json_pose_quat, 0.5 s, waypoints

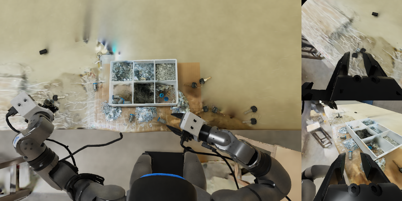R 223 -19 62, 36 83 -43, 91 -40 -1, 34. L 276 413 62, 54 45 -71, 65 -76 0, 30. Camera 150 6 701, 21 6 -97, 1 -100 -6
{"right": {"position": [0.223, -0.019, 0.062], "rotation": [0.296, -0.711, -0.459, -0.444], "gripper": 0.034}, "left": {"position": [0.276, 0.413, 0.062], "rotation": [0.130, -0.868, -0.320, -0.358], "gripper": 0.030}}

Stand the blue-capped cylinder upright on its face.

{"right": {"position": [0.223, 0.010, 0.040], "rotation": [0.282, -0.724, -0.460, -0.431]}, "left": {"position": [0.275, 0.413, 0.062]}}
